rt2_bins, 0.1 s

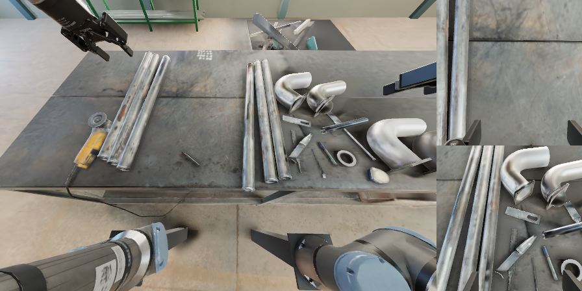R 382 -405 444, 50 1 -87, 2 -100 0, 87. L 576 321 409, 31 -20 -93, -6 -98 19, 87. Camera 127 2 653, 47 1 -88, 1 -100 -1

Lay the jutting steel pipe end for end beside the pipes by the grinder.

0 128 128 128 128 128 128 1 140 110 118 127 132 127 1
